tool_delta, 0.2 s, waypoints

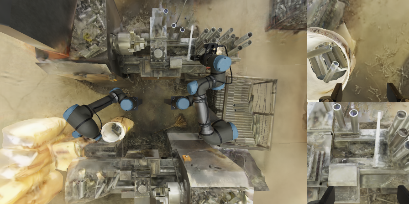R 357 793 323, -2 87 49, 100 1 2, 87. L -753 1279 -366, -10 99 -6, -49 0 87, 66. Camera 2137, 1 100 -4, 100 -1 0

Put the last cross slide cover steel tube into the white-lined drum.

R500500500500500500501 L517592421497504519499
